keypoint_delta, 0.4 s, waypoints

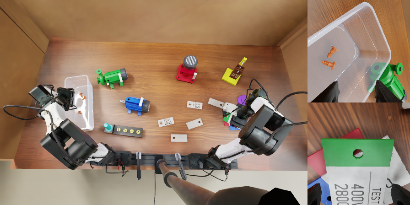R 441 903 249, 1 100 0, 49 0 87, 74. L -433 787 356, -4 73 69, 35 -63 69, 37. Camera 930, -1 93 36, 100 1 0

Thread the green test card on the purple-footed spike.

R502506498495500500501499507 L500500500502497503499503497
